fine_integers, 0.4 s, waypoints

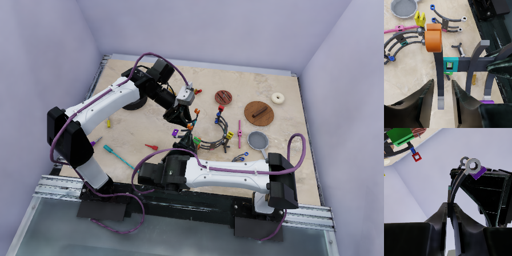R 176 -3 245, 87 1 -50, 27 84 47, 8. L 247 1 228, -26 -83 -49, -96 26 7, 26. Camera -118 -37 864, 47 3 -88, 10 -99 2
17553,-337,24536,5926,20315,3540,762,24700,62,22764,13495,-16869,7100,2601

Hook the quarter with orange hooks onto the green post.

15483,-7346,26279,11354,20247,3635,38,24921,1829,24481,13455,-16830,6969,2556
